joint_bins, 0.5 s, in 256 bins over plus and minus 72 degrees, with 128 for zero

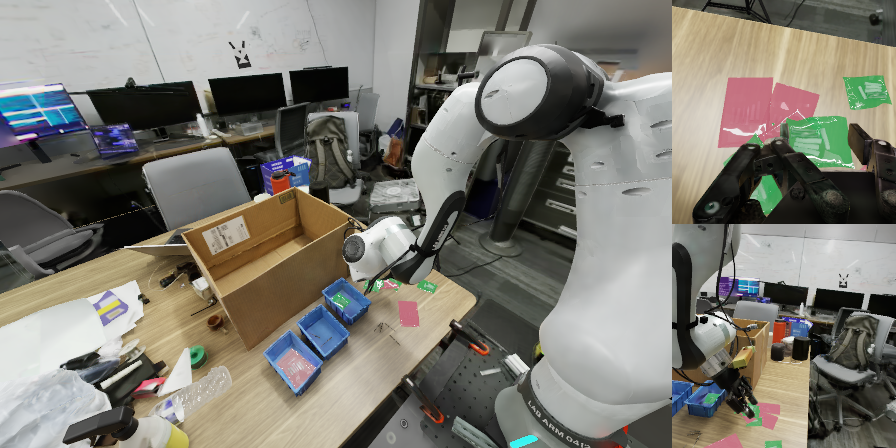R joints -24 30 22 -134 -84 131 -30, 461 -114 64, 5 -63 -77, -99 -16 6, 55. Camera 99 395 738, 65 -47 -59, -62 -79 -5

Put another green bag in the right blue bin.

97 124 149 141 212 120 40 49
